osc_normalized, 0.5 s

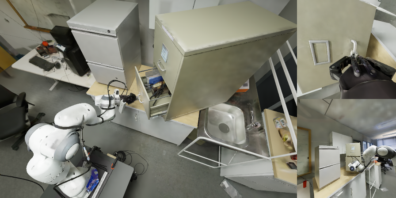R 679 -148 336, 62 -70 -34, -24 24 -94, 13. Camera 158 -443 1224, 51 21 -83, 38 -92 0

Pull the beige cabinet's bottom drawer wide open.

[-0.252, 0.280, 0.000, 0.000, 0.000, 0.000, 1.00]
